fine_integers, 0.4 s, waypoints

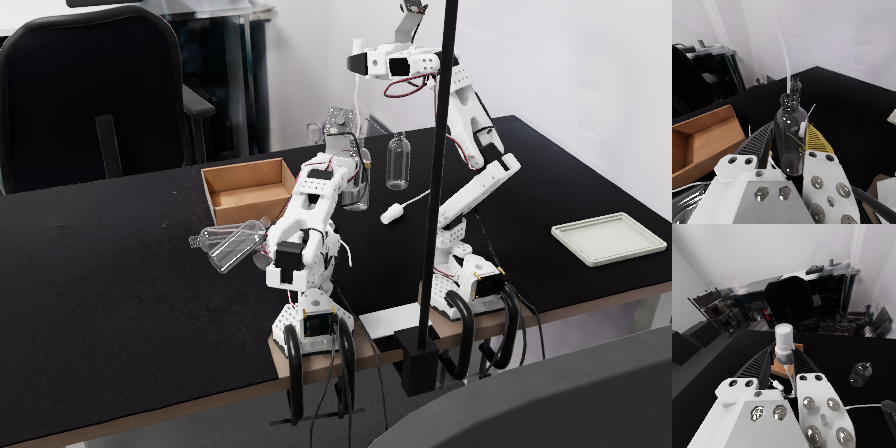R 197 -29 293, 87 42 -26, 38 -90 -19, 21. L 164 -6 148, 79 -54 -30, -57 -82 -2, 40. Camera -698 326 620, 80 -28 -53, -33 -94 0
19748,-2893,29306,-22075,-2769,-16123,2065,16380,-620,14802,21868,-7047,16107,3959

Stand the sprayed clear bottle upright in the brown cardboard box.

19128,-2559,27008,-21737,-2920,-16169,1003,16379,-620,14777,21869,-7047,16106,2850
